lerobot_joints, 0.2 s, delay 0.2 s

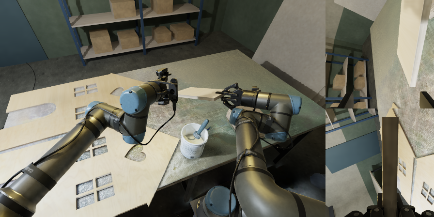R joints -130 -74 -122 -38 159 60, 376 -519 457, 77 56 -30, -45 13 -89, 16. L joints -135 -101 -82 -23 89 74, 436 -280 542, 60 -66 -44, -50 12 -86, 88. Camera -119 -40 1016, 65 -24 -72, -35 -94 0
{"right_j1.pos": -130.3, "right_j2.pos": -73.5, "right_j3.pos": -121.8, "right_j4.pos": -37.9, "right_j5.pos": 159.1, "right_j6.pos": 60.4, "right_grip.pos": 19, "left_j1.pos": -134.7, "left_j2.pos": -100.8, "left_j3.pos": -82.4, "left_j4.pos": -22.8, "left_j5.pos": 88.8, "left_j6.pos": 74.3, "left_grip.pos": 100}

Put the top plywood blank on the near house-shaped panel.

{"right_j1.pos": -116.7, "right_j2.pos": -72.2, "right_j3.pos": -118.5, "right_j4.pos": -27.7, "right_j5.pos": 159.1, "right_j6.pos": 79.1, "right_grip.pos": 0, "left_j1.pos": -134.7, "left_j2.pos": -100.8, "left_j3.pos": -82.4, "left_j4.pos": -22.8, "left_j5.pos": 88.8, "left_j6.pos": 74.3, "left_grip.pos": 100}
